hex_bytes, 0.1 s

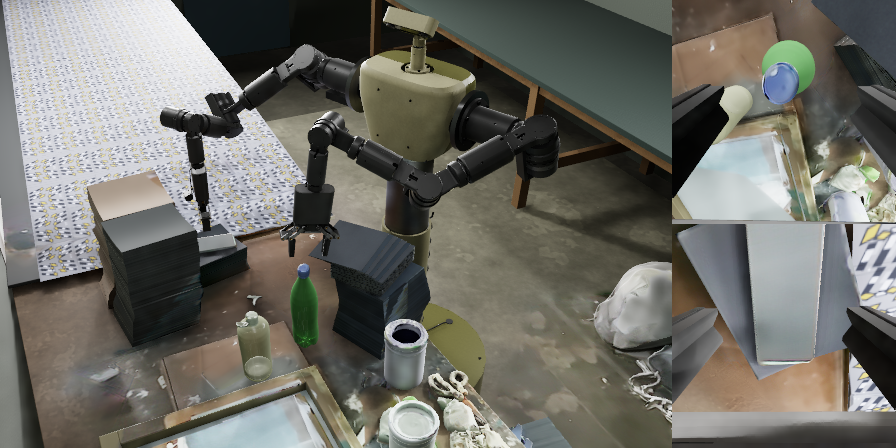R -404 1209 1778, 0 100 0, -27 0 96, 76. L -73 1085 1448, -11 99 -2, 98 11 19, 75. Camera 1385, 0 56 83, 100 0 0

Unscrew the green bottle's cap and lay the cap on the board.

80080080080080080000080B8017FF800800800005
